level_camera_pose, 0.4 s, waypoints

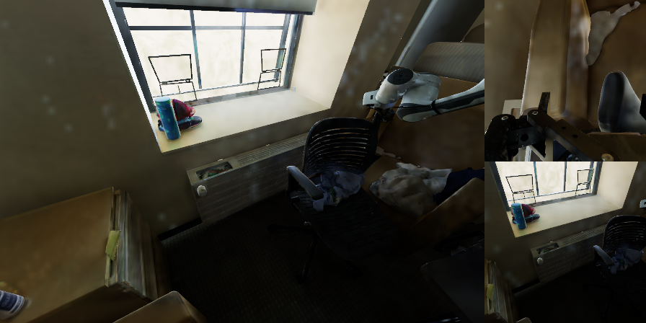R 755 400 882, 43 70 56, 48 35 -80, 89. Camera 783, 1 65 76, 100 -1 0
R689600470543570556548535420089

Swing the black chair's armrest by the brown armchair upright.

R689601471541573554548534419089
